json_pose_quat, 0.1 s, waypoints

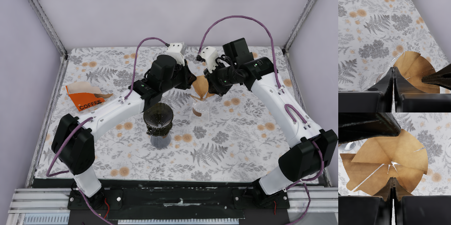R 335 -122 239, 39 51 -77, 78 -62 -1, 0. L 384 -61 251, 69 -65 -33, -50 -75 43, 0. Camera -160 11 953, 49 2 -87, 0 -100 -2
{"right": {"position": [0.335, -0.122, 0.239], "rotation": [0.153, -0.848, -0.407, -0.303], "gripper": 0.000}, "left": {"position": [0.384, -0.061, 0.251], "rotation": [0.334, 0.807, -0.116, 0.473], "gripper": 0.000}}

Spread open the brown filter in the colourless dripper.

{"right": {"position": [0.337, -0.122, 0.240], "rotation": [0.153, -0.847, -0.404, -0.309]}, "left": {"rotation": [0.336, 0.807, -0.121, 0.471]}}
